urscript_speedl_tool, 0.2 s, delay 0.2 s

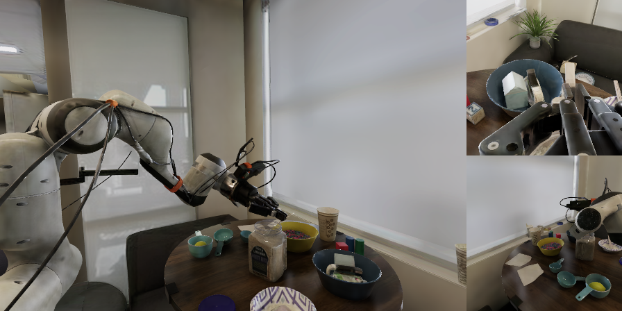R 143 231 672, 74 35 -57, -60 -3 -80, 11. Camera 425, 0 7 100, 100 2 0

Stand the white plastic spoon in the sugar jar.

speedl(in_tool([0.005, -0.001, -0.001, 0.03, 0.02, 0.01]), a=5)
rq_move(247)
